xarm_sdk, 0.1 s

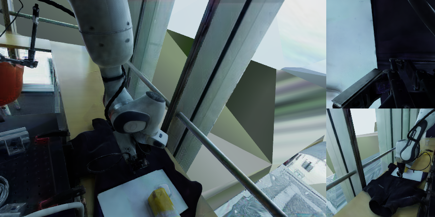R 586 -31 58, 0 -1 -100, -2 100 -1, 21. Camera 297 -409 631, 58 66 -48, 82 -50 29
arm.set_servo_cartesian([586.0, -30.7, 57.5, -179.5, 0.1, -179.0])
arm.set_gripper_position(199)

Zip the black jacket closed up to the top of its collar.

arm.set_servo_cartesian([586.2, -27.5, 55.7, -180.0, -0.2, -179.5])
arm.set_gripper_position(0)
